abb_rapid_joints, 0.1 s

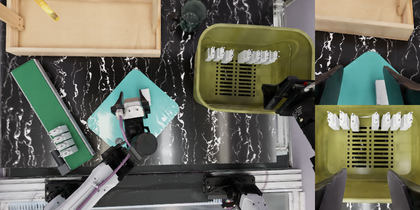R joints -5 75 77 -41 -1 -1, 360 -334 274, 77 -4 -63, -6 -100 0, 56. L joints -52 100 49 26 -57 -21, 361 63 137, 97 12 -22, 13 -99 0, 56. Camera 313 0 741, 1 -4 -100, -2 -100 4
T_ROB_R: MoveAbsJ [-5.1,75.5,76.8,-41.2,-1.3,-1.2], vmax, fine, tool0;
T_ROB_R: g_MoveTo 55.9;
T_ROB_L: MoveAbsJ [-52.1,100.2,48.6,26.5,-57.3,-21.3], vmax, fine, tool0;
T_ROB_L: g_MoveTo 55.8;

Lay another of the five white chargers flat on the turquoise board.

T_ROB_L: MoveAbsJ [-45.4,90.5,49.2,3.2,-46.0,-26.9], vmax, fine, tool0;
T_ROB_L: g_MoveTo 56.2;
